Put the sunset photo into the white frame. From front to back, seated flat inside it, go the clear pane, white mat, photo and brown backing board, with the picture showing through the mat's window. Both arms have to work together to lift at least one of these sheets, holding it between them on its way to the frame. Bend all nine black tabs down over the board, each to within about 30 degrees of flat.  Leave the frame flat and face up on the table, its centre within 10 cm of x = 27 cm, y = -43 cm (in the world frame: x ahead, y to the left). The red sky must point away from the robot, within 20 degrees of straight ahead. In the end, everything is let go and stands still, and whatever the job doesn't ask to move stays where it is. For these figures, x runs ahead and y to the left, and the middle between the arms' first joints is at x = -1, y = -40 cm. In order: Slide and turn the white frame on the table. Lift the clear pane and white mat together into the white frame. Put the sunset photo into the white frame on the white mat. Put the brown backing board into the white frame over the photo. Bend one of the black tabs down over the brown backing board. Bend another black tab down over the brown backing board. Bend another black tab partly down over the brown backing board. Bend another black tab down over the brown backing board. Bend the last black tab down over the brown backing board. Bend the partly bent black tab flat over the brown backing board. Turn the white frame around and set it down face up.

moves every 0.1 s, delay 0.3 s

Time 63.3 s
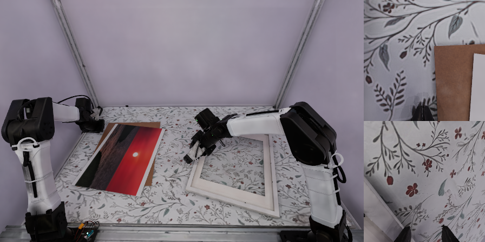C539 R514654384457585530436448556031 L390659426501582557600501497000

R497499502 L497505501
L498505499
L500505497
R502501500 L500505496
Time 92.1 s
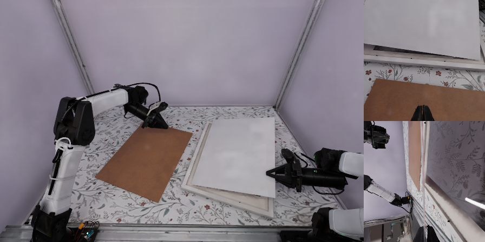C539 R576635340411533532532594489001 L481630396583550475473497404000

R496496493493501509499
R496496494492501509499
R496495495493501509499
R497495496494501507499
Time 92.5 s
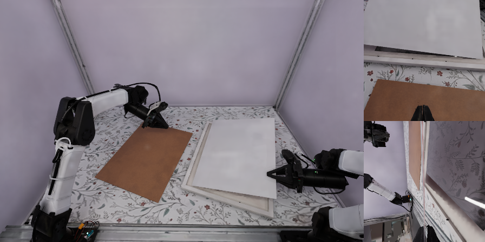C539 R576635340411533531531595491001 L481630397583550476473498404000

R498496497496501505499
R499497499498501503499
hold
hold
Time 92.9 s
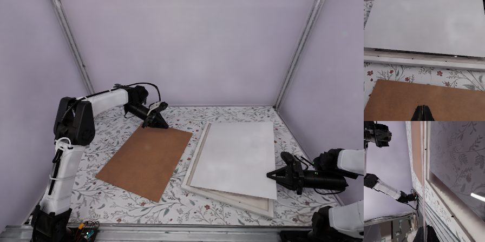C539 R575634338409529530525596485001 L481630397583550476473498404000

hold
hold
hold
hold
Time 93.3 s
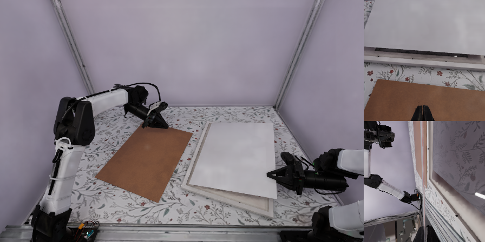C539 R575633338409527530523596484001 L481630397583550475473498404000

hold
hold
hold
hold
hold
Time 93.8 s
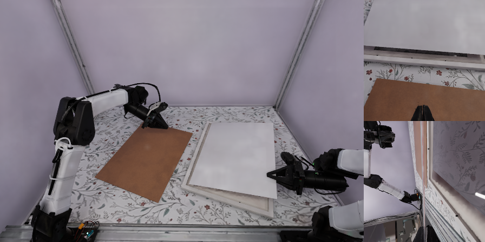C539 R575633338409527530523596484001 L480630396583550476473497404000

hold
hold
R500504502
R501507503
R502511506500499500499
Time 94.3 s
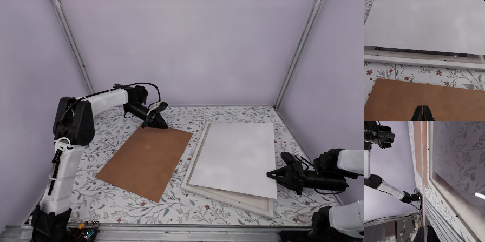C539 R575633338409527530523596484001 L480629396583551476473497404000

R503516509500499501499
R502513507
R501511507503498500499
R500509506504498499499
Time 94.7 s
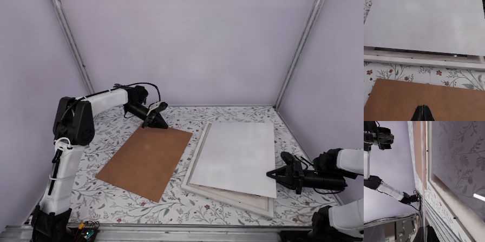C539 R576636340408527530522596482001 L480629396583551476473497404000

R497509504503499500499
R495509503503499500499
R492506501
R490504500
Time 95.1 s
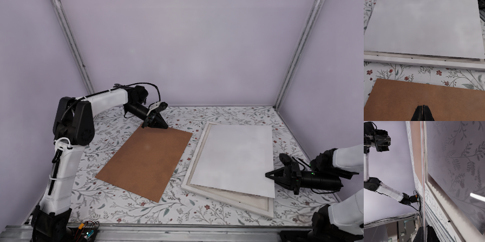C539 R576639342408527530522596484001 L480629396583551476473497404000

R490501500
R491501501
R494502502
R495503501
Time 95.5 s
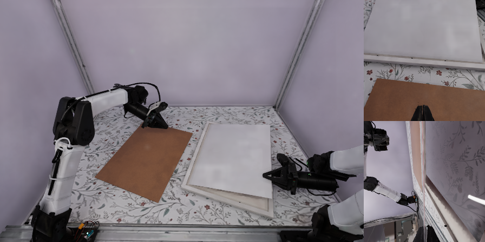C539 R575641342408526530523596485001 L480629396583551476473497404000

R497503500
R497502498
R497502498
R497502497
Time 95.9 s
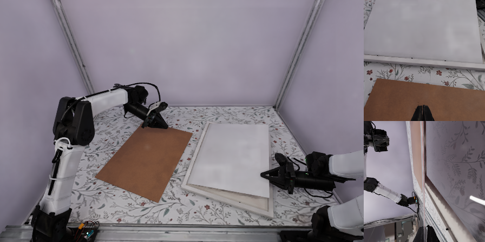C539 R573641343408526531522596485001 L480629396583551476473497404000

R497502497
R498501496
R498501497
R499501497
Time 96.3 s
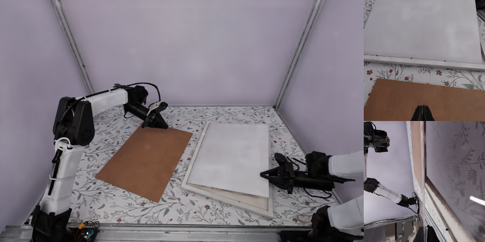C539 R573641344408526531522596485001 L480629396583551476473497404000

R499501498
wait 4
R501502499498500493540
R502503499496500487540
R501504500494501481540
R502505503492501478517
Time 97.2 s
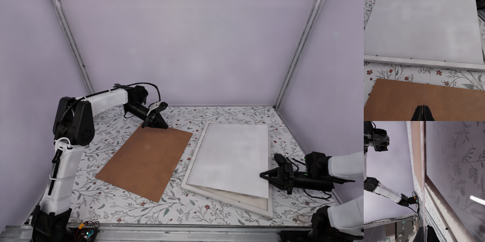C539 R572641343408526530522596485005 L480629396583551476473497404000

R502506506491503476513
R503506510491504476505
R504510510491505475500
R506511511491505475500
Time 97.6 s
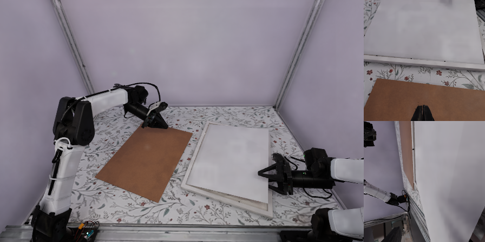C539 R570641341413542526539591484055 L480629396583551476473497404000

R508514511492506474500
R510514512493506474500
R511515512494507474500
R512513513495507474500
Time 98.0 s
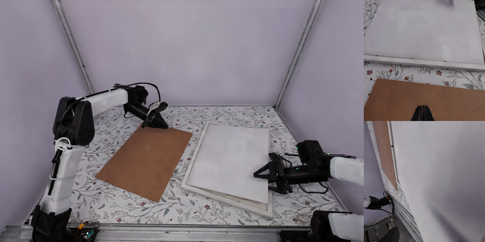C539 R569644340423561520557579477055 L480629396583551476473497404000

R512513513495507474500
R512513513495506474500
R514509513497506480500
R515504513500506486500
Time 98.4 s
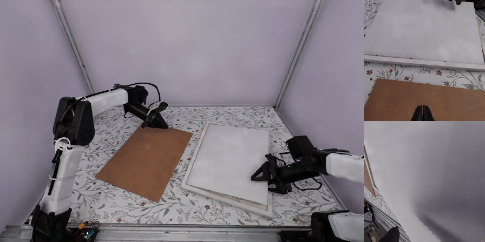C539 R569649340439578515573563472055 L480629396583551476473497404000

R518500511502506491500
R517498510502505494500
R515496511503504496500
R514495510504503496500
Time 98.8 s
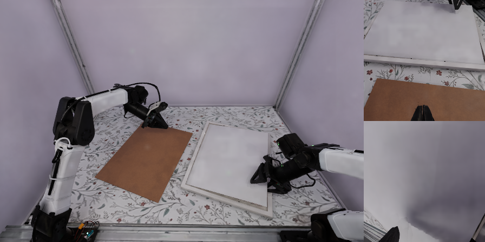C539 R570652339451586511581550469055 L480629396583551476473497404000

R513495509505502497500
R513495509505501497500
R514496508504501497500
R512497506503500497500
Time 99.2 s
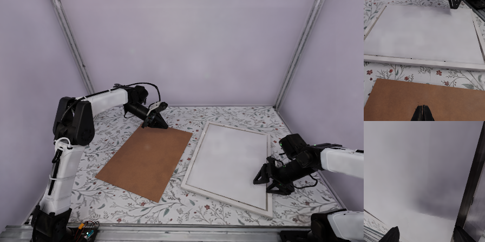C539 R573652339452587511580549466055 L480629396583551476473497404000

R509497506503500497500
R507497507503500498500
R505497508504500498500
R505497508504501498500
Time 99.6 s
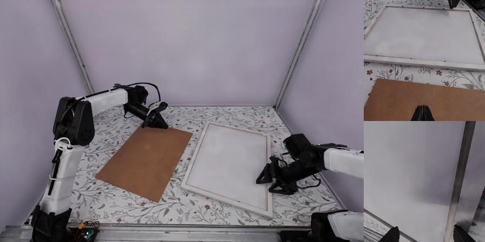C539 R576652339453587512580548466055 L480629396583551476473497404000

R504497508504501498500
R505497508503501498500
R504498508503501498500
R504498507502501498500
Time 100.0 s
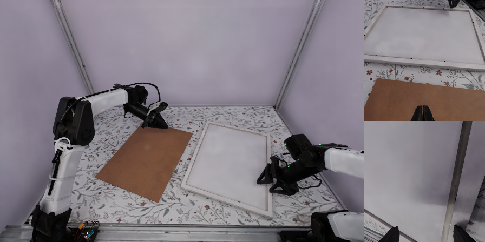C539 R576652339453587512581549466055 L480629396583551476473497404000

R503498506
R502498506
R501498505
R500499503
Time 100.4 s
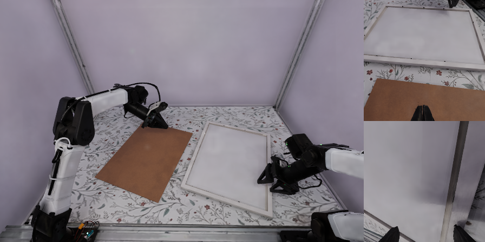C539 R577652339454588514581548466055 L480629396583551476473497404000

hold
hold
hold
hold
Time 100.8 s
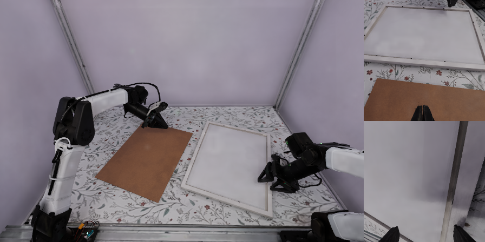C539 R577651340454588515581548467055 L480629396583551476473497404000

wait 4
R500500500500500500474 L495503500499497501500
R500500500500500500474 L489505500499495503500
R500500500500500500483 L477509499498489508500
L466505502500483511500
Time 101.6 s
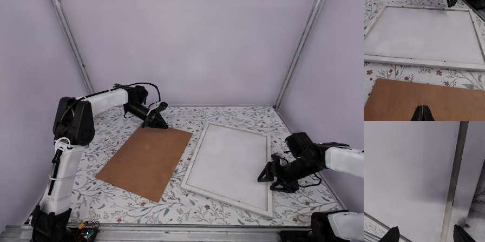C539 R577651340454588515581548467051 L480630396583551476473497404000

L457503505502478513500
L454503509503476514500
R498496501 L455507512503474515500
R495492501 L456512513502474515500
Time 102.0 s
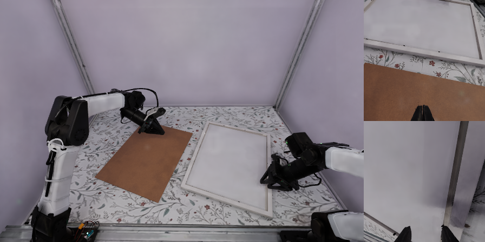C539 R577651340454588515581548467030 L474635392580556478482488402000

R483485504498500499500 L457515512501474514500
R471482505495500497500 L458513512501474513500
R472485502494501497500 L467508513502478510500
R471489503492503496500 L471506513503480508500
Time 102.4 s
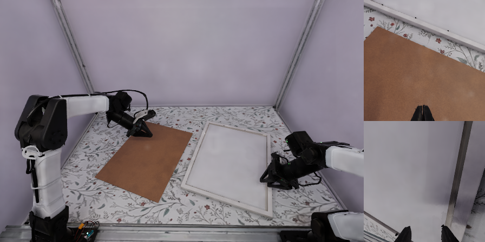C539 R576649342454587516581548468030 L459637389573568496508485401000

R471493502491505494500 L473505513504481507500
R464492504491504493500 L471507511503480507500
R474494503493505494500 L476504511503484506500
R476496504493506494500 L476502512504484505500
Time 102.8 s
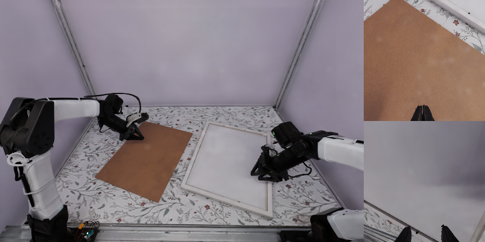C539 R565644345456589512584546470030 L451640388567574508527486405000

R475497503493506493500 L475503512504483505500
R465496505493504492500 L471506509503481506500
R474498502494504494500 L476502510504485505500
R476500503495505494500 L476501512504484505500
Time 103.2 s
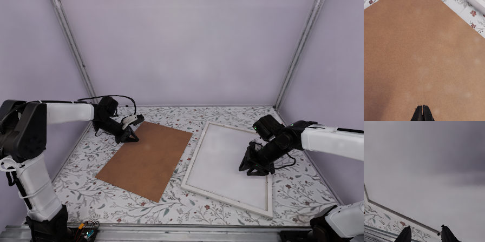C539 R554641348460591509586541468030 L445643388561577516541487410000

R475502502495505493500 L475502512505483505500
R465501505495504492500 L471505510504480505500
R474501502496503493500 L476503510504484504500
R476504503496504492500 L476501512505484504500
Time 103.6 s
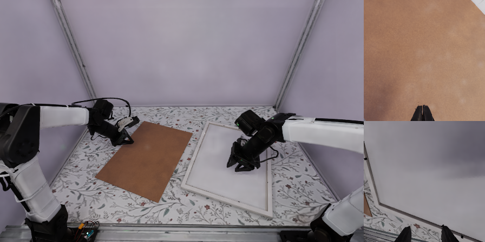C539 R544640352464593506587536466030 L440645387555580524553489416000

R477507502496504491500 L474501513505483504500
R467508505496503491500 L470504510505480505500
R476508501497503492500 L475502510505484504500
R478510501497503492500 L475501511506483504500
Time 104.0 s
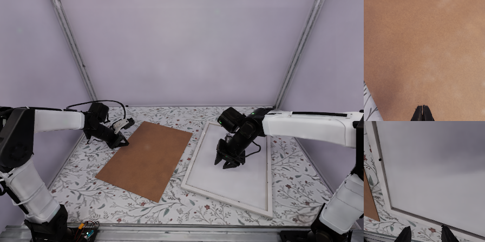C539 R532639355467594504588532465030 L434647386548582530564490424000

R478511502498504492500 L474501512506482504500
R469512505498503491500 L470503511506480504500
R478512502498503492500 L475500512506484504500
R479514500498503492500 L475500512506483504500
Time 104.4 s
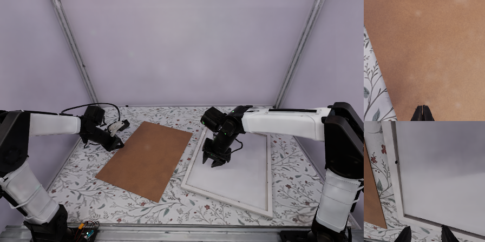C539 R521641358472596503589528464030 L429649385541584537574493433000

R480515501499503492500 L474500512507482503500
R470516505500503492500 L470502510507480503500
R479515501500502492500 L474500511507483503500
R481518500499502491500 L478500513507485503500
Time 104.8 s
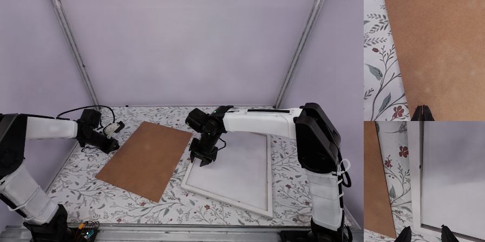C539 R512644360475597503590525464030 L424651385534584542582495443000

R484517500499503491500 L481500514507487503500
R480516504500503492500 L482502512506488503500
R487517499500502493500 L483501511506490503500
R495518495499502492500 L486504511506492502500
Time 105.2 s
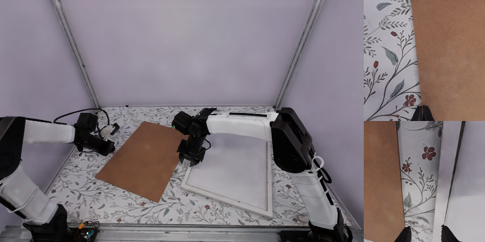C539 R501649364478598504591522464030 L419654384526584547589497455000

R500517494499502493500 L489506511505494502500
R498515497500502494500 L491508511505495502500
R501513496500502495500 L492506511504495502500
R503512496499502495500 L492509509503496502500
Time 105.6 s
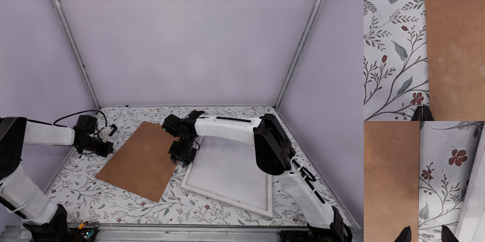C539 R495653365481598505591520464030 L417656384523584550591499459000

R504511495499502496500 L492510508503496502500
R504512496500501496500 L493511508503496502500
R505511495500501496500 L493510508502496502500
R505513495500501496500 L493509508502496502500
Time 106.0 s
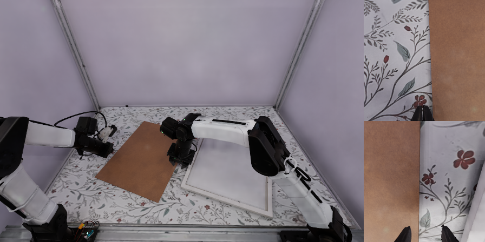C539 R494656365482598505591518463030 L417657385523583551592500460000

R505516495500501496500 L493509509503497502500
R506517494499501496500 L493509508503497502500
R507517493499501496500 L493509507502497502500
R507515493499501495500 L493507507502497502500
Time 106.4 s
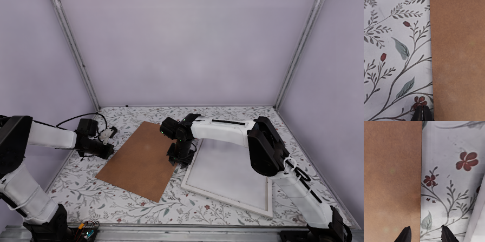C539 R493657366482598506591519463030 L417659385522583551592500461000

R507513493499501495500 L493505507502497502500
R506511494499501496500 L493505507502497502500
R506510494499501496500 L493505506502497502500
R506510494499501496500 L493505506502497502500
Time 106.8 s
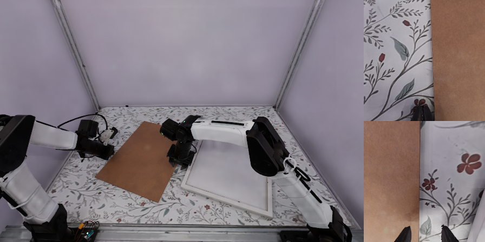C539 R493658366482598506591519463030 L417660386522583552592500461000

R505508495499501497500 L494505504501497502500
R503504497 L495505501
R503503498 L496504498
R503503498 L497505496
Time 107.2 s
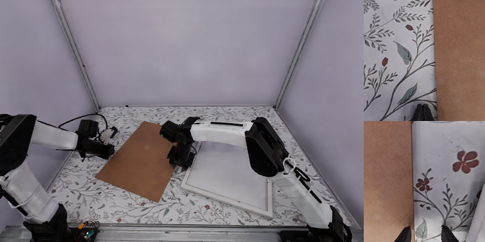C539 R494660365484599506591517463030 L416660387522581554592501461000

R503503498 L498504496
R503503498 L498504496
R503503498 L498504496
R503503498 L498504496
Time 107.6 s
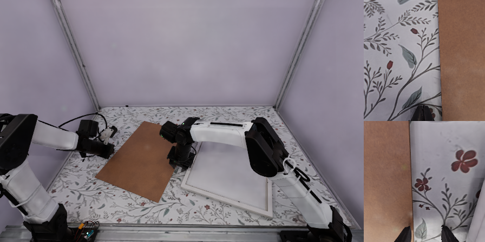C539 R494660365484599506591517462030 L416660388521581555593502462000

R503503498 L499504496
R503503498 L499504496
R503503498 L499504496
R503503498 L499503497
R503503498 L499503497
R503503498 L499503497
R503503498 L499503497
R503503498 L499503497
R503503498 L499503497
R503503498 L499503497
R503503498 L499503497
R503503498 L499503498
R503503498 L499503498
R503503498 L500503497
R503503498 L502503496
R503503498 L506503495
R503503498 L509504493
R503503498 L514504491
R503503498 L519504488
R503503498 L524504485498501498500
R503503498 L528504483498501497500
R503503498 L527504483497503495500
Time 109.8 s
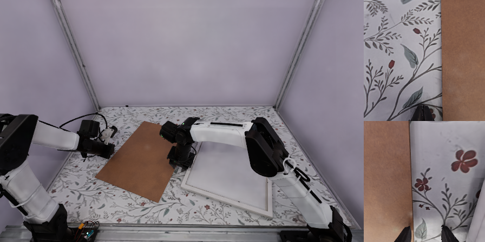C539 R494660365484599506591517462030 L416660388516581557594506466000

R503503498 L528504482496503494500
R503503498 L526504482496503494500
R503503498 L525504482496504494500
R503503498 L526504482496504494500
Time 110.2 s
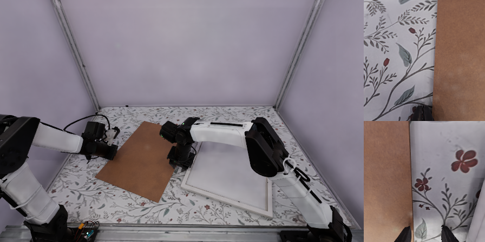C539 R494660365484599506591517462030 L419660387511580559595509470000

R503503498 L526504482495505493500
R503503498 L527504481495505493500
R503503498 L525504482495506493500
R503503498 L525504482495506493500
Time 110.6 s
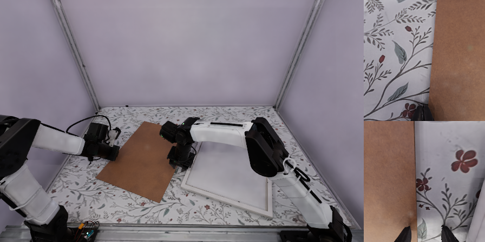C539 R494660365484599506591517462030 L421660386509580560596509474000

R503503498 L525504482495506493500
R503503498 L524504483495506493500
R503503498 L523504484495507493500
R503503498 L522504486495507493500
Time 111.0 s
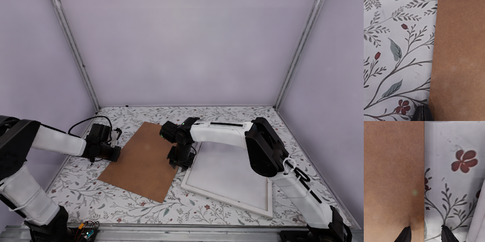C539 R494660365484599506591517462030 L422660384508580560597509475000

R503503498 L521504486495508493500
R503503498 L521504486495508493500
R503503498 L521504486495508493500
R503503498 L520504487495508494500
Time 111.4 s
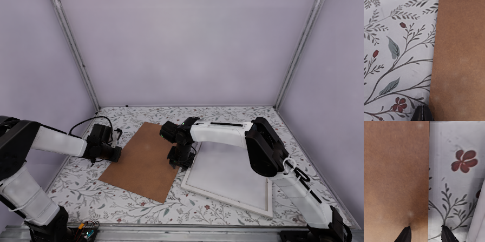C539 R494660365484599506591517462030 L423660384507580560597509477000

R503503498 L519504488496508494500
R503503498 L518504488496508494500
R503503498 L518504488496507494500
R503503498 L517504489496507494500
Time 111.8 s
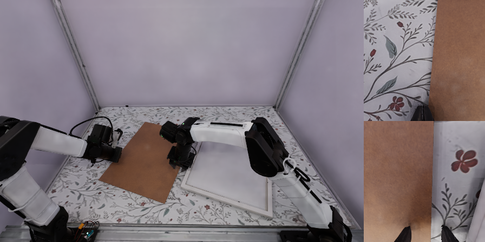C539 R494660365484599506591517462030 L424660383508580560597508476000

R503503498 L517504489496507494500
R503503498 L517504489496507494500
R503503498 L517504489496507494500
R503503498 L516504490496507494500
R503503498 L514504491496506494500
R503503498 L512503493496505495500
R503503498 L512503493496505495500
R503503498 L512504493496505495500
